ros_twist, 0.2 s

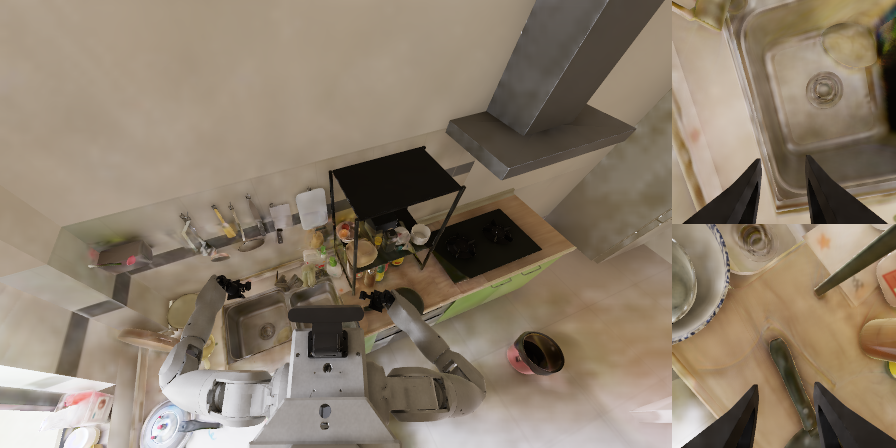R 464 -200 154, 24 34 -91, 95 -28 15, 40. L 522 520 173, 7 -28 -96, -99 -11 -5, 31. Camera -57 -39 1540, 62 1 -79, -1 -100 -3

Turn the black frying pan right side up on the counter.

right_twist: {linear: {x: 0.014, y: 0.018, z: -0.053}, angular: {x: -0.21, y: 0.17, z: 0.35}}
right_gripper: {position: 0.039}
left_twist: {linear: {x: -0.097, y: 0.087, z: 0.039}, angular: {x: 0.38, y: 0.09, z: -0.22}}
left_gripper: {position: 0.032}
